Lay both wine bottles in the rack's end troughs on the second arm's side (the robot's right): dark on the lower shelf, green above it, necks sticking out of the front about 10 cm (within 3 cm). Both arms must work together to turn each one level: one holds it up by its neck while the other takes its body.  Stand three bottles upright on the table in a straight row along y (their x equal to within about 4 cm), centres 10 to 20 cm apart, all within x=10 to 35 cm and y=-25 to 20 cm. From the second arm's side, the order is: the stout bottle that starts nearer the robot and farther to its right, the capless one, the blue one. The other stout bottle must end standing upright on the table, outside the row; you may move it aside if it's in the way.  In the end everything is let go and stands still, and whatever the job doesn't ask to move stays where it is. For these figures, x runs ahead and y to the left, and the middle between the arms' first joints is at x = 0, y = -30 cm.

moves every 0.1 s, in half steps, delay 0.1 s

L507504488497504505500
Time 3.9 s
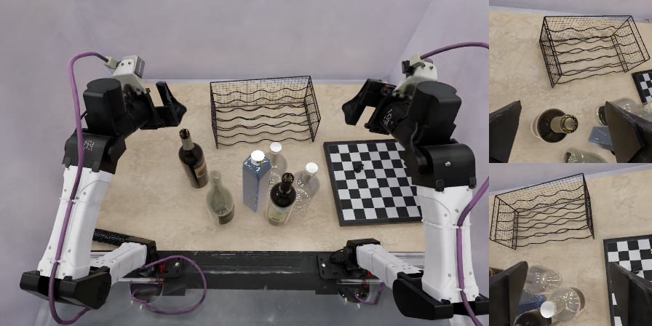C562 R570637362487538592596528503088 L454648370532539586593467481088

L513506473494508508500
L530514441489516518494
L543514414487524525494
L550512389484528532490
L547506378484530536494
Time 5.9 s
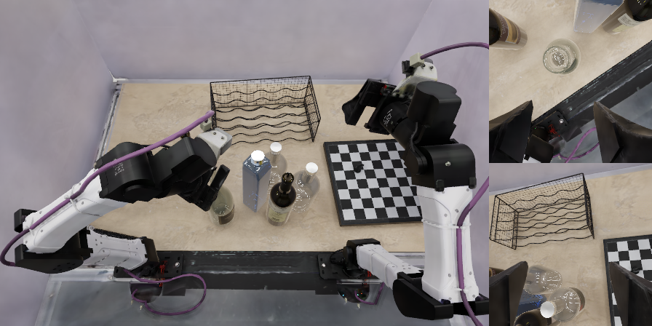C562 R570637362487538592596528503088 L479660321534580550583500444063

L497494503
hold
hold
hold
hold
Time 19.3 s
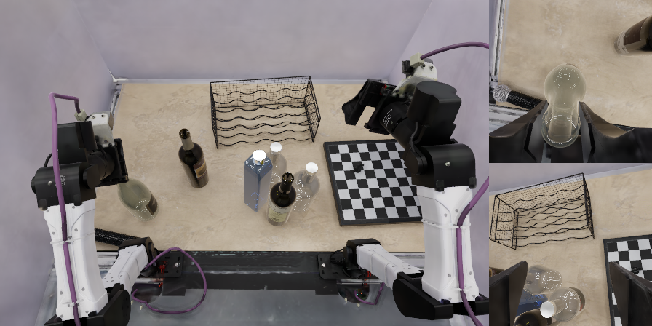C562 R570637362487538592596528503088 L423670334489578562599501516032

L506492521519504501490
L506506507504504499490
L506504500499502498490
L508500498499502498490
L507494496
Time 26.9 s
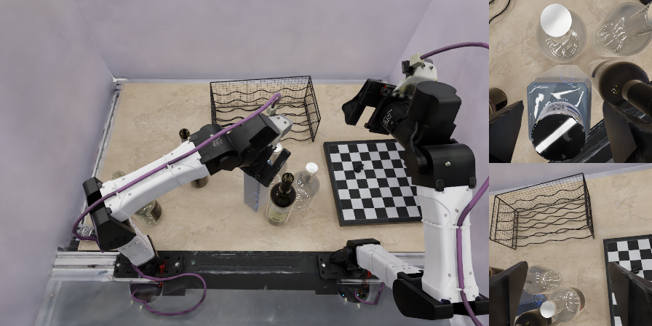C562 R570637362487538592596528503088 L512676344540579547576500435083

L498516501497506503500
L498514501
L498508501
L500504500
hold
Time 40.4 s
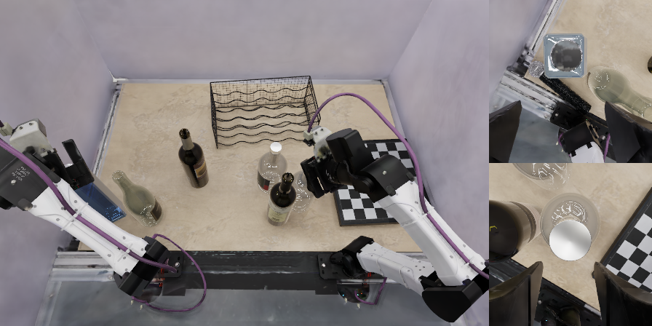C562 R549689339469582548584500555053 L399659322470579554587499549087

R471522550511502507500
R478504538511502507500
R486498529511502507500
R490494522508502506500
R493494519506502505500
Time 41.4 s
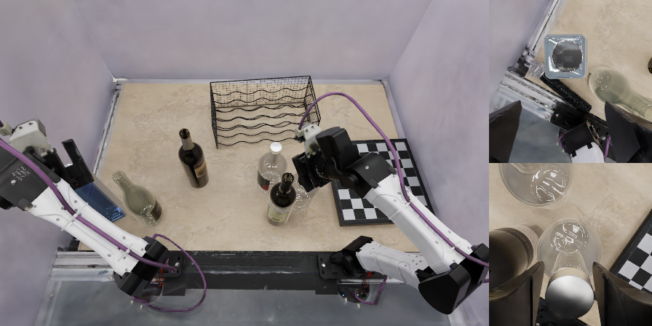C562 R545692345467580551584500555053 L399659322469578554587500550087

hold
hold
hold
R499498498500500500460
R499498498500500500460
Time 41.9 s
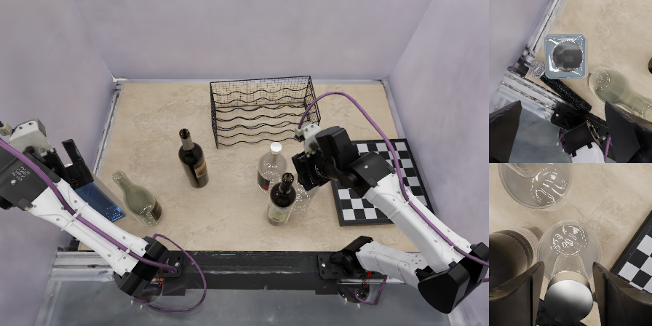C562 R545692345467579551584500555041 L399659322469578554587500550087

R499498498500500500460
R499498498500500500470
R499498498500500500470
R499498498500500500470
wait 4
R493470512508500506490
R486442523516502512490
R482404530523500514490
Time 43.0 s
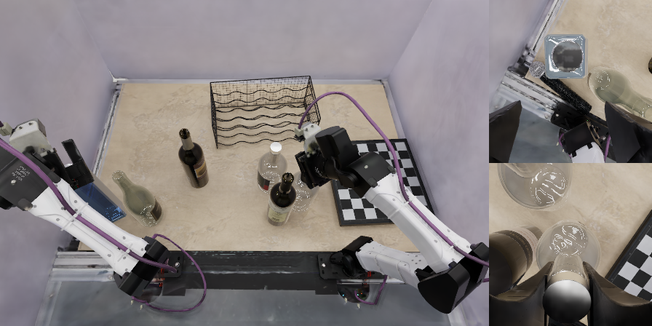C562 R545692345467580551584500554031 L399659322469578554587500550087

R473366537529500521490
R485354527532502522490
R498358513532502522490
R529390472526504517490
R560418436520506513490
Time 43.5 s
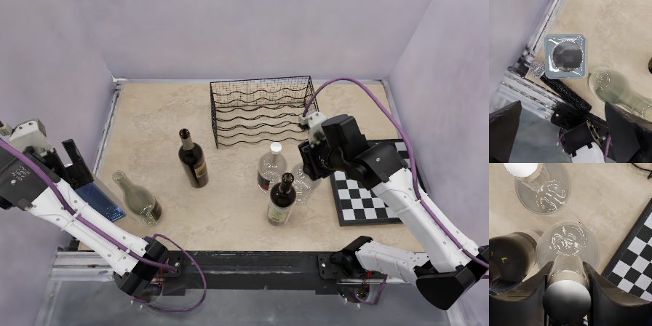C562 R546678345466576554584500554031 L399659322469578554587500550087

R563438410518502511490
R549448404516496512490
R508462422514488511490
R477474442510484512490
R448476459510482514490
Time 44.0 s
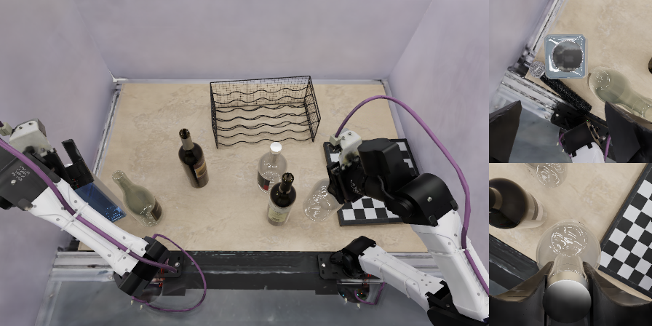C562 R557674325464576554583499556031 L399659322469578554587500550087

R436474473510486518490
R432472481512492519490
R430472483512494519490
R426474482510496520490
R421476480508496521490
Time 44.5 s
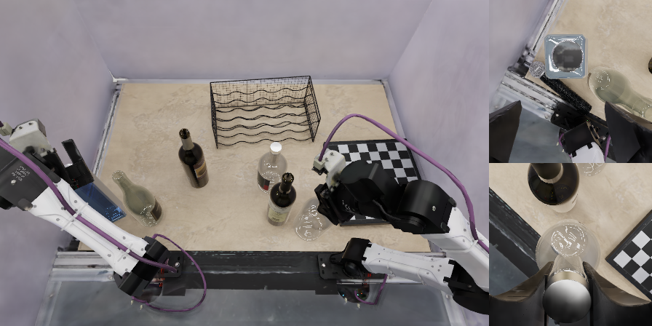C562 R547675314454577544570501571031 L399659322469578554587500550087

R412476472508494521490
R406474465509490522490
R388472454507484525490
R373468444506480527490
R355462435505476532490
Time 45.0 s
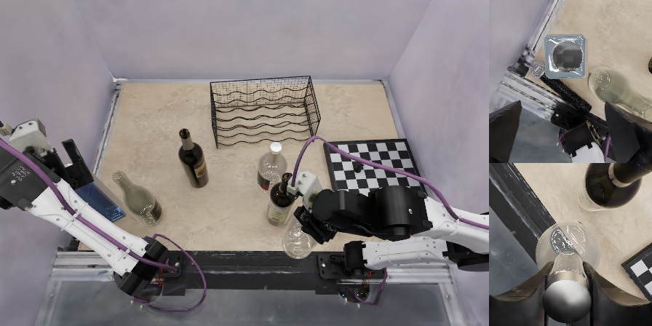C562 R535678302451580533555500583031 L399659322469578554587500550087

R344456425504470534490
R336444434503470539490
R333430443502470543490
R330424484503478545490
R330422517504480543490
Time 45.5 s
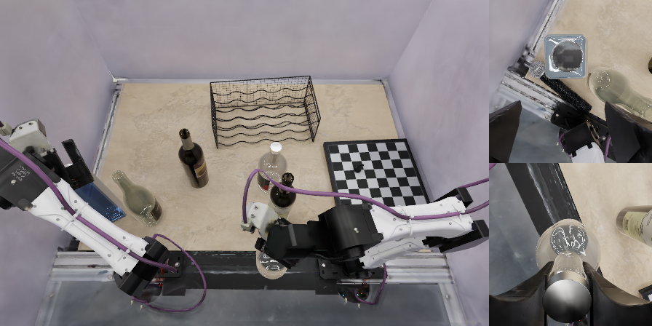C562 R513681290446581523537499593031 L399659322469578554587500550087

R334422558504488541490
R336418588508492539490
R338416600509494539490
R337412598512490540490
R338410594512488540490
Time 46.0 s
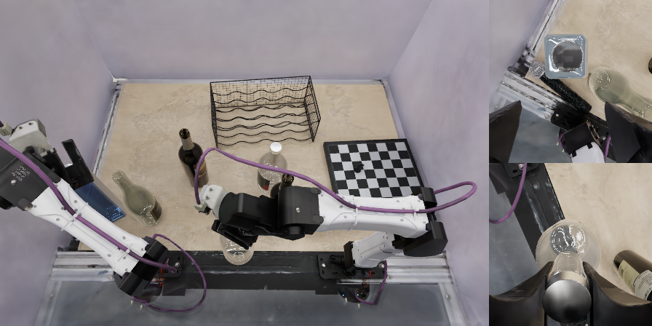C562 R490681305445581522536499593031 L399659322469578554587500550087

R338408594512488540490
R344406594511490538490
R351406594511492538490
R367410587511492536490
R385414578512494532490
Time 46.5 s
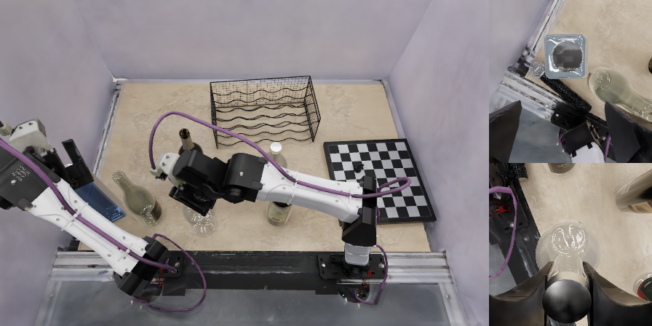C562 R464679323440577522535500594031 L399659322469578554587500550087

R408428563510494528490
R421438551510494526490
R445454533510494526490
R461462518508494527490
R469460509509494529490
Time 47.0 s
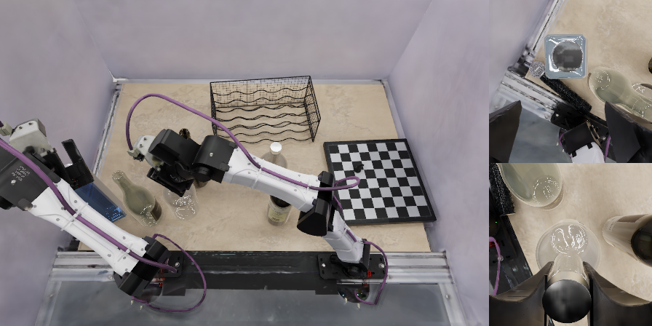C562 R454685333442578523535499594031 L399659322469578554587500550087

R467450508510496533490
R469432507510496535490
R469428509510496535490
R480442504507496525490
R494458500505496515490
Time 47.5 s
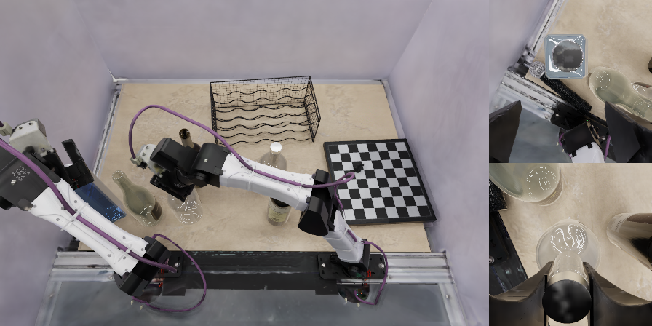C562 R453693333443580521534499594031 L399659322469578554587500550087

R501472498502496508490
R507488496501496502490
R509492495
R511498495499496498490
R511496495
R510496493
R510496493
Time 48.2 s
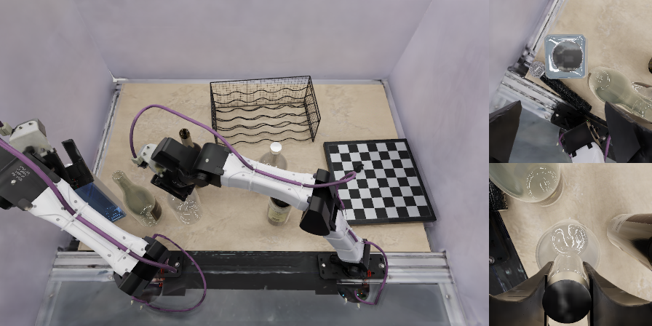C562 R453693333443579521534500594031 L399659322469578554587500550087

R510496493
R510496493
R510496493
R511496495
R511496495
R509498495
R509496495
R508496498
R508496498
R506498498
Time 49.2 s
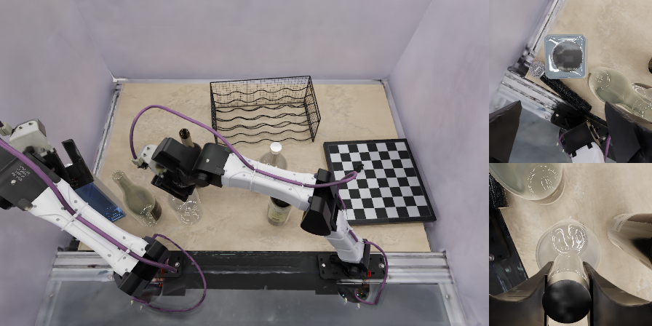C562 R454693333443580520532499595031 L399659322469578554587500550087

R506498498
R504496499
R502498499
hold
hold
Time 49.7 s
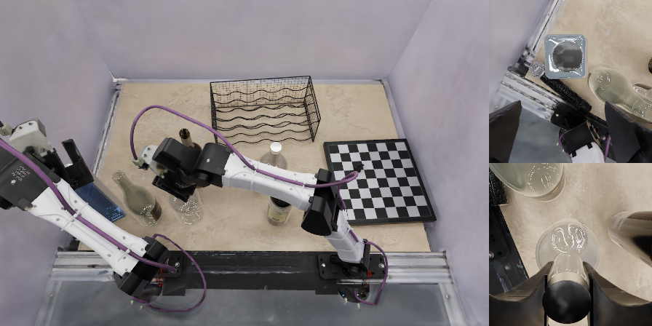C562 R455693333444580520532499595031 L399659322469578554587500550087

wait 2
R498498501501502502530
R498498501501502502530
R498496501501502502528
R490496503
R488500503
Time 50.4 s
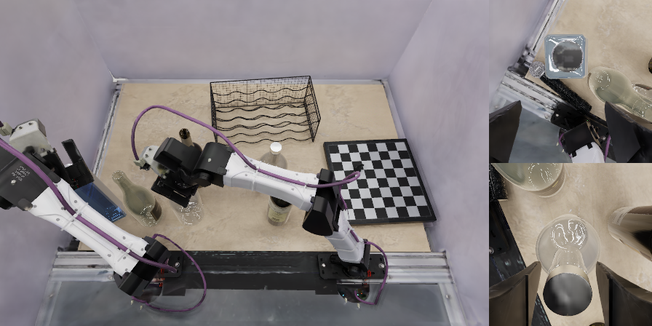C562 R456692332445581519532499595060 L399659322469578554587500550087

R488500503
R488500503
R496488501 L515494508500506500500
R504478499 L530490518500512500500
R522460491 L556482533502520499500
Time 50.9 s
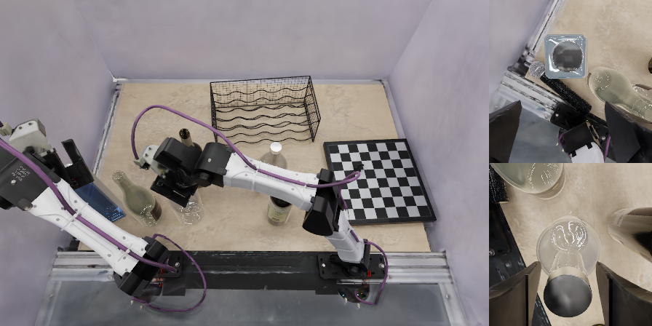C562 R455692332444580519532500595060 L400659323471579554588500548087

R538442487 L578474544504526501500
R556432483 L589466547506528500500
R570432483500502500500 L593466545506524498500
R588448488501504498500 L591464546506522498493
R601464495501508498500 L591464546506520498493
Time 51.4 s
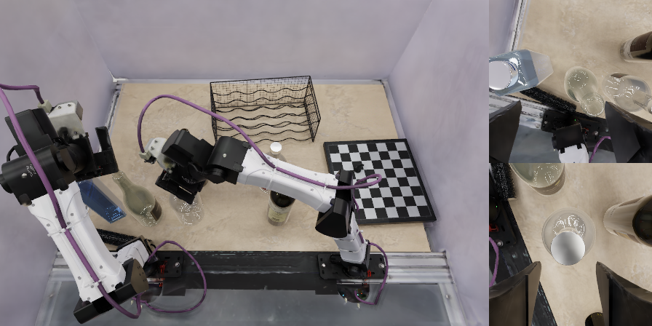C562 R463679330440577521533500594060 L419654333488576563598498521086

R621476506502514499500 L595474540504520499493
R630478516504518505500 L601486537502522499500
R631472528507520508500 L606504514504522501500
R622462532508522514500 L606510498508520500500
R607446529510522514506 L606518485510520499500
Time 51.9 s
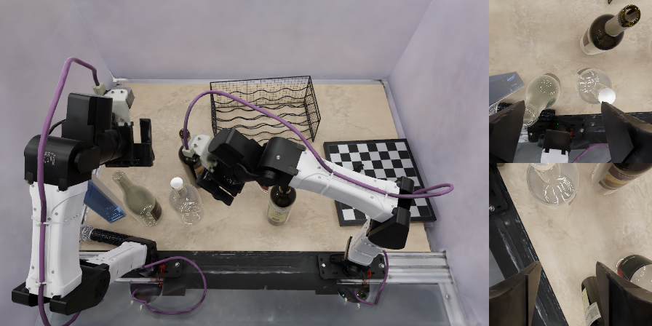C562 R490673329440576527541500591060 L443653338507577564600497492079

R599442525510524512506 L606526479510520499500
R597430519509526510507 L613530479512520498493
R606432514506528505500 L620532481514522498494
R617444501503526503500 L627530485514522498493
R624448490503524503500 L634528487515524495500
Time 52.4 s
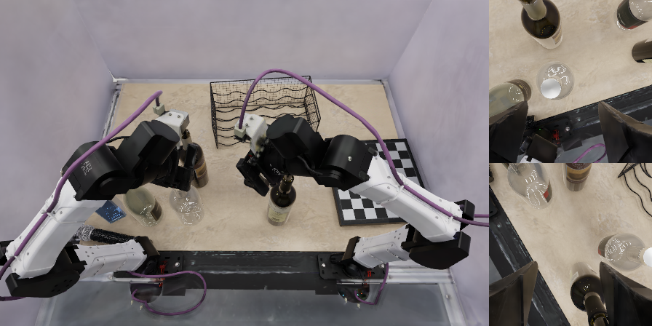C562 R510656331436565541554499584067 L467660329525575561594497466073

R631464469503520503500 L641518491515526495495
R637480455502516501500 L648518493513530496500
R633502448499512498506 L654506492515534494500
R629516449498510494506 L656500491515538494500
R597524463496508493505 L655488487516542491495
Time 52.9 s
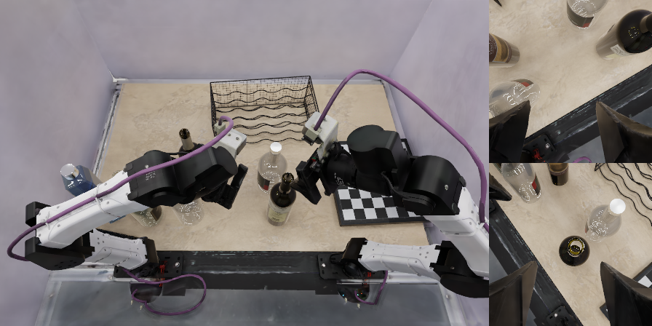C562 R537646322433554552562501579072 L494667325537574556584499446069

R572524470495504491500 L657480487516546491495
R531528486492500488500 L642476485514542490495
R507528496492496486500 L621478485512538490500
R494524502492494486500 L578478487510528491500
R491522505494494487500 L548476492508520493500
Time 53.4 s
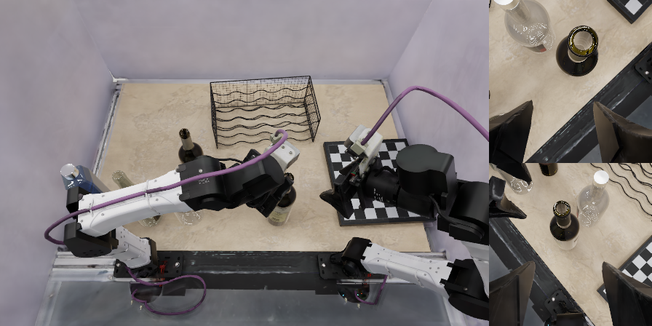C562 R548647317435553555565501576073 L518668323550571550571500429063

R492518507495496489500 L525476495507512494500
R489516505495496489500 L520476496507508494500
R490516507495496491500 L515482495505508496500
R492512507496498493500 L513486496505506496500
R495506504 L513486496505506496500
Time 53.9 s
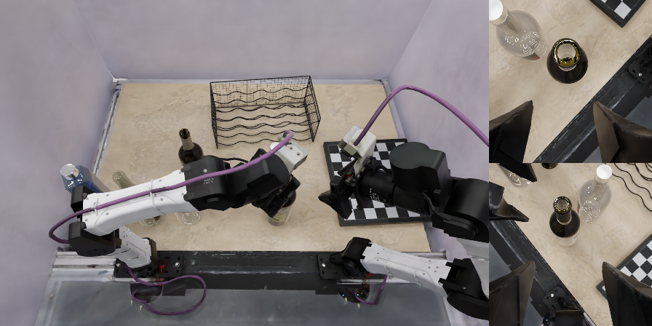C562 R547649318436557553564500577073 L519667322552570549569500427063

L513486496505506496500
R501498498 L512488497505506496500
L508490500
L504494501
hold
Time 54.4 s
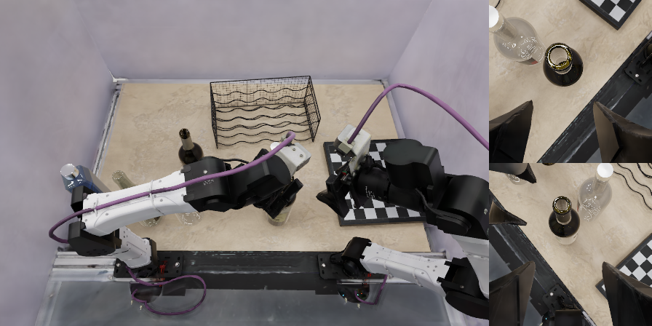C562 R546649318437558552564500577073 L521665322555568549566500425063

hold
hold
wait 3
L505510509499498502500
L511518517
L526534532500496500495
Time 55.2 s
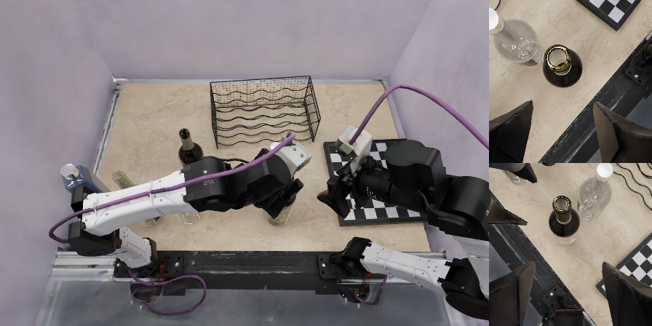C562 R547649318437558552564500577073 L522666322555568549566501425063

L538546543500496500495
L542556550500496500491
L542568550499498502494
L536564537497502503495
L528550529
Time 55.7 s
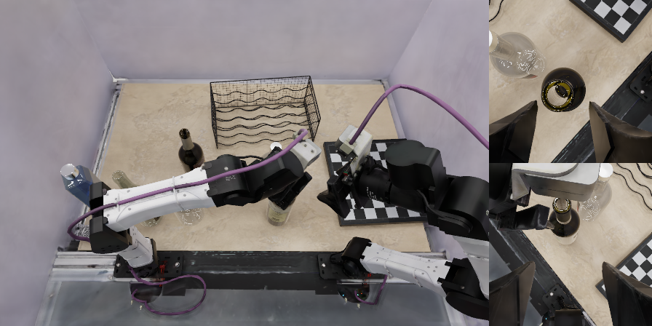C562 R547649318437558552564500577073 L529674330554567551568501426053

L516532520
L508524512
L500522508
L497524505
L495524504
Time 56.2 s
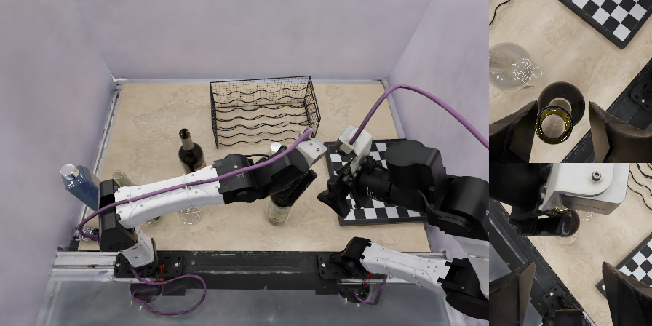C562 R547649318437558552564500577073 L533675331556566550567500426052

L493526504497500505500
L493526504497500505500
L491526505497500505500
L490520503
L495508504
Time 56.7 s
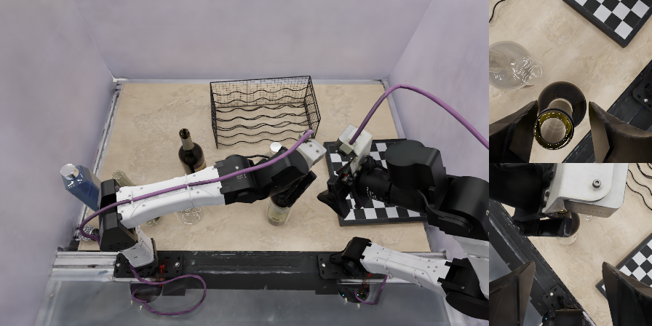C562 R547649318437558552564500577073 L532678332554568550567501426052

hold
hold
hold
R508508506496502501500 L500498500500500500460
R515516510492504500500 L498498501500498500460
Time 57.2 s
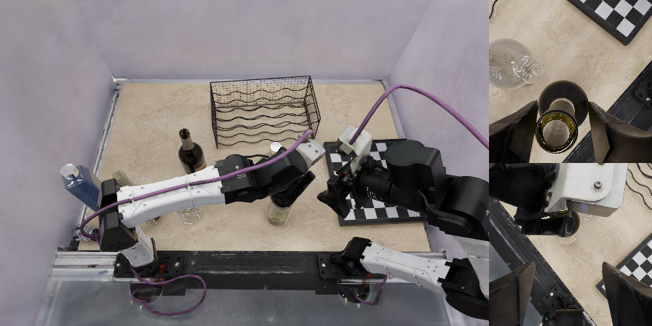C562 R546650318437558552564500577073 L532678332555568549567501425041

R526528517488508502500 L498498501500498500460
R530536518486504502500 L499498498500498500473
R532548516482500501500 L499498498500498500473
R533554513478496502500 L499498498500500500473
R536564510472494504500
